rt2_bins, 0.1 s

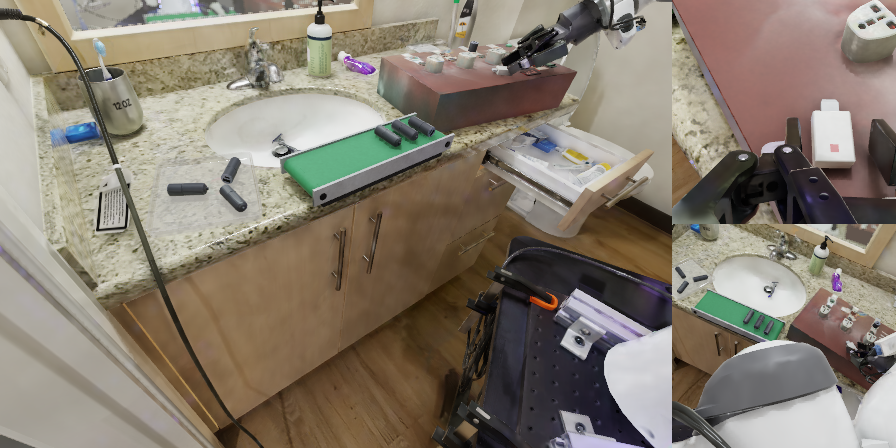R 568 308 112, -29 70 -65, 92 38 -1, 45. Camera -309 314 354, 65 30 -70, 45 -89 4

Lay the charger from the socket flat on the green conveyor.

0 130 125 135 124 124 129 126
